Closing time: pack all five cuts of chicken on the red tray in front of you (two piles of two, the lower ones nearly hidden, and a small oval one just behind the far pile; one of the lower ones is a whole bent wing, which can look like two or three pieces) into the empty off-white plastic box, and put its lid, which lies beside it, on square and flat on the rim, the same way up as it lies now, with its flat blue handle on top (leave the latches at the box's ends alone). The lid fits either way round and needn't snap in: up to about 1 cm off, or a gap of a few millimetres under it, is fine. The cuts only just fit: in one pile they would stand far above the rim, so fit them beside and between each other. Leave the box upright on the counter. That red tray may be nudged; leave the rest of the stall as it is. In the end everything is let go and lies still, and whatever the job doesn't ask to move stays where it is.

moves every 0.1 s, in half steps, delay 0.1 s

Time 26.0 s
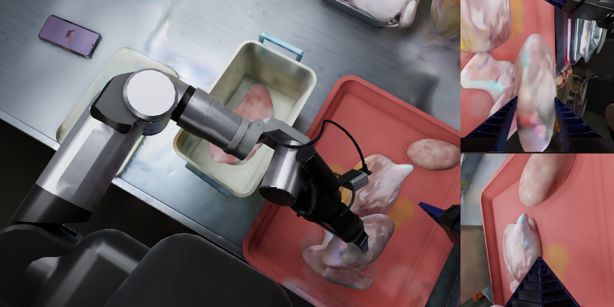C578 R614714268470574560560564452000e589651187 L568695245563563455547423457062e466633302

L491438511
L494470505
L500488503
hold
hold
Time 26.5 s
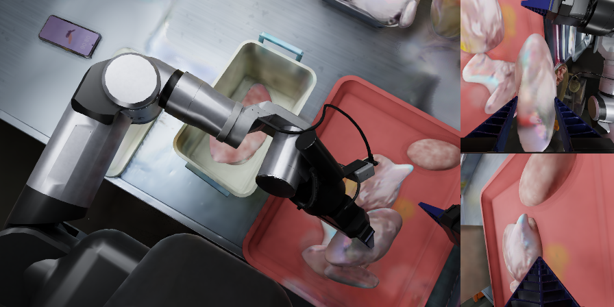C578 R614714268470574560560564452000e589651187 L566684247564563455546422457062e462625305

hold
L488492518504500502490
L476488535506498505490
L463476561510498507490
L451472575513498511490
L446468589515496511490
R500502500500496500500 L441466589517496513490
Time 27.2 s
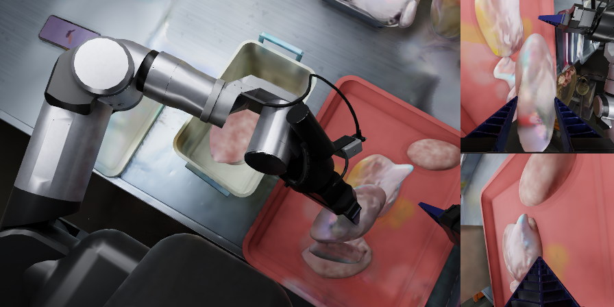C578 R614714268470574560560564452000e589651187 L555680263558572463554431451062e453619308

L441466592515498514490
L443466593515498511490
L445466594515494511490
L442466594517496513490
L442466594517496513490
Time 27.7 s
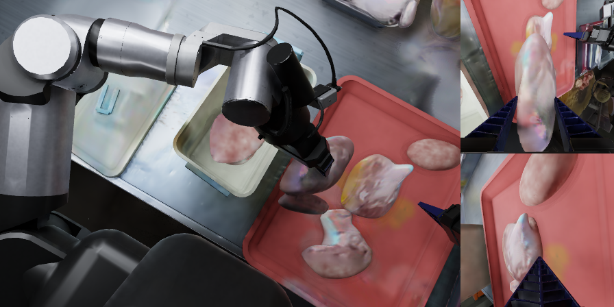C578 R614714268469574560560564452000e589651188 L539672287549584475562446443062e441610310

L441466597515494514490
L441466597515496514490
L443466598517496513490
L447476590515494511490
L450488581513494511490
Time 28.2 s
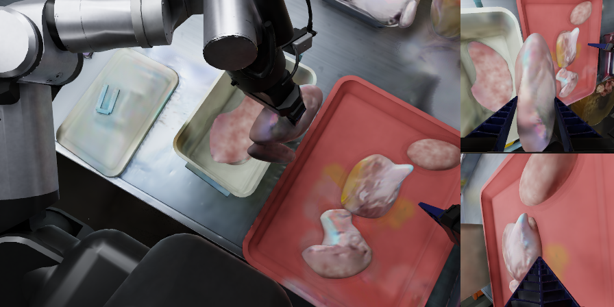C578 R614714268469574560560564453000e589651188 L525665308540591487569461439061e435604309

L462496560510498510490
L473498544507498507490
L486518525
L491536514
L494564505
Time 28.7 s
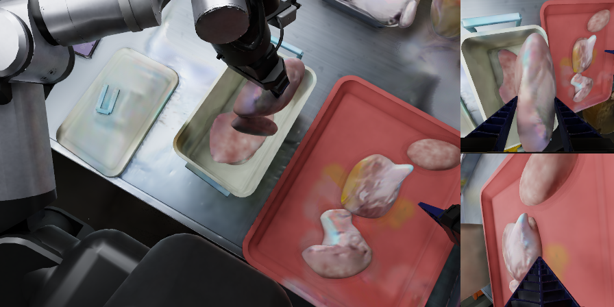C578 R614714268469574560560564453000e589651189 L518666320535594494572469438061e433603309

L497580502
L494592499
L494592499
L494594499
L497594500
